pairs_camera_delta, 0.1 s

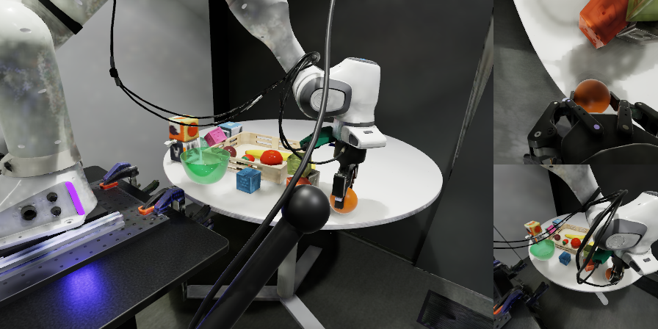R 248 92 819, 0 92 39, 53 -33 78, 67. Camera 437, 0 -92 -39

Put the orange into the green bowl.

position x=-5 y=-43 z=-16 rotation rx=+0.0 ry=+0.0 rz=+0.1 grip=-40
